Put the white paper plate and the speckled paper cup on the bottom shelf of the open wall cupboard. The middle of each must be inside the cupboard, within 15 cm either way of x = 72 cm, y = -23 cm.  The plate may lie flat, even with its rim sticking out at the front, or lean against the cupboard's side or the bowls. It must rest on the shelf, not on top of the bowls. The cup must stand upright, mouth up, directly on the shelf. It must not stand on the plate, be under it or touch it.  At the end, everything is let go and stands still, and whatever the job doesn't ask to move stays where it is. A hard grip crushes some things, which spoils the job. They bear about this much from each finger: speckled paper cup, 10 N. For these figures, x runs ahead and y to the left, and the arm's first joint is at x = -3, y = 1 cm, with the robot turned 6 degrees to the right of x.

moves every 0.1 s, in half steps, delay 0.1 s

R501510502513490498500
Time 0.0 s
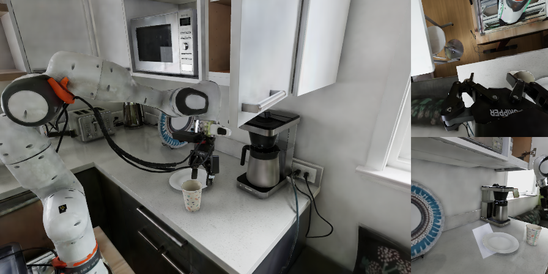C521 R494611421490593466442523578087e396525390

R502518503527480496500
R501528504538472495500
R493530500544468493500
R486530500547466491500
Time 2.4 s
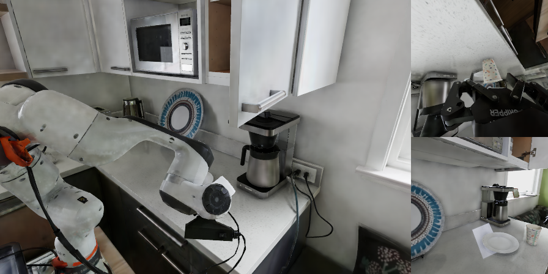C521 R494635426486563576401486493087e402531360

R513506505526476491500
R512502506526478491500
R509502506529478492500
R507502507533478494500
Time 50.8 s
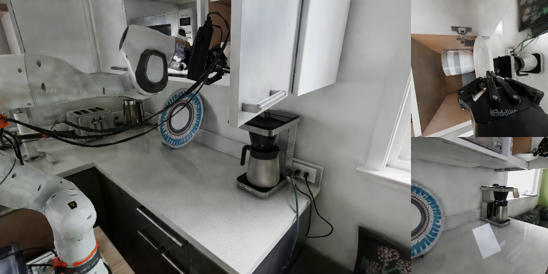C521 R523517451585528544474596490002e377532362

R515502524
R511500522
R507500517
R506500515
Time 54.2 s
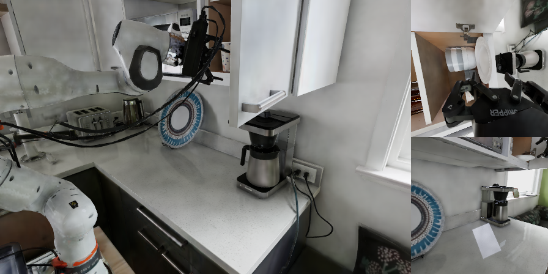C521 R517513451584526548475596491084e375534358

R464508477495504503500
R469508480
R472508481
R473508480496504501500
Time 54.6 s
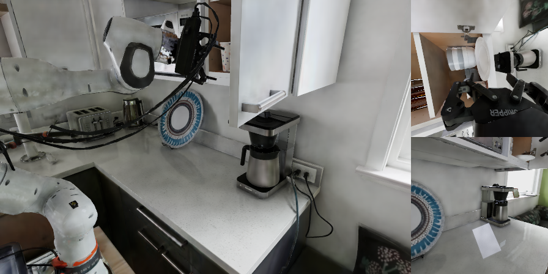C521 R513511449584527548474596491087e373536355

R473508480496504501500
R477510482496504501500
R482512486496504501500
R486512488494504502500
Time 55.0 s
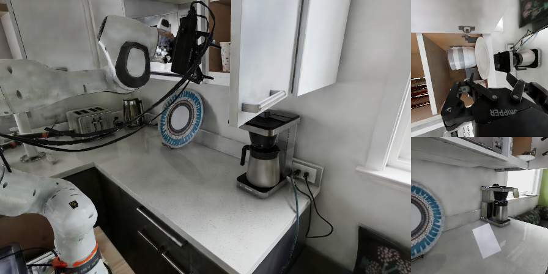C521 R511511448584526548475596492087e371537354

R490514490494504502500
R493512490494506502500
R491512491496504501500
R494510492496504501500
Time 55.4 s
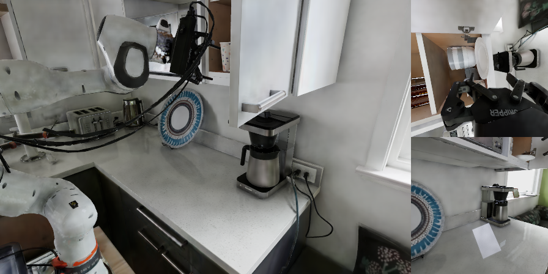C521 R510511447584527548474596491087e370537354

R494506492
R498504494
hold
hold
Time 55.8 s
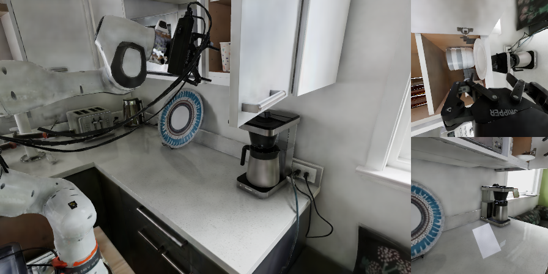C521 R509512446584528546474596489087e369538354

hold
hold
hold
hold
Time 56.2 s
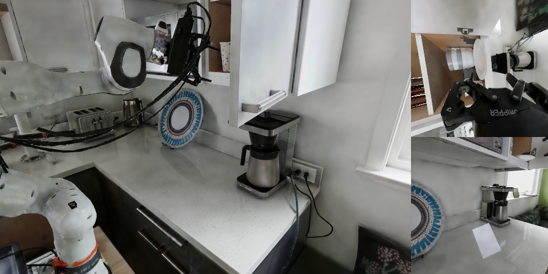C521 R509512446584528546474596489087e369538354

hold
hold
hold
hold
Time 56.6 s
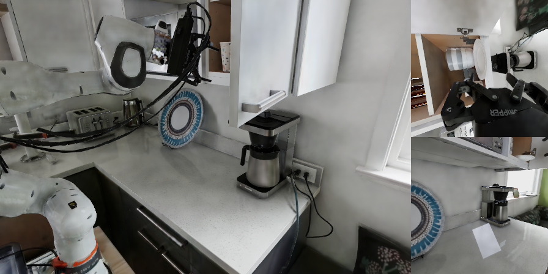C521 R509512446584528546474596489087e369538354

hold
hold
hold
hold
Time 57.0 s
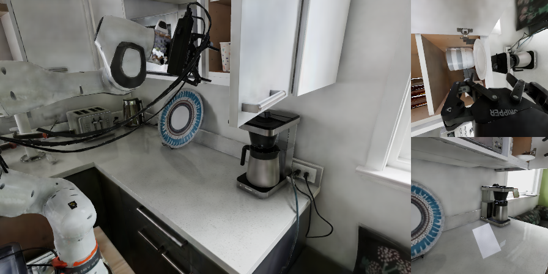C521 R509512446584528546474596490087e369538354

hold
